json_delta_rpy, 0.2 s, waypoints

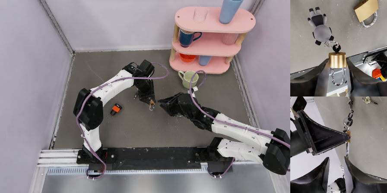R 220 -46 193, 71 50 -50, -40 -31 -86, 27. L 261 8 138, 3 -35 -93, 6 -93 36, 29. Camera -171 15 975, 48 3 -88, -1 -100 -4

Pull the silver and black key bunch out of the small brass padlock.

{"right": {"position": {"x": 13.9, "y": -3.5, "z": -16.2}, "rotation": {"roll": 0.4, "pitch": 6.7, "yaw": 8.6}, "grip": 0.31}, "left": {"position": {"x": 2.4, "y": -3.5, "z": 8.6}, "rotation": {"roll": -8.5, "pitch": -4.4, "yaw": -10.7}, "grip": 0.00}}
